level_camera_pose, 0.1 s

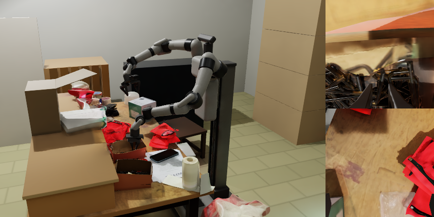R -208 615 1996, 32 86 -39, -77 0 -64, 89. L -171 849 1598, -5 99 -15, 99 7 14, 14. Camera 880, 0 34 94, 100 0 0
R448654749532586461423500436089 L457712650495599485599507514014

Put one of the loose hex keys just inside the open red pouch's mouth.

R448654749532586461423500436090 L458714650496599485599506514014
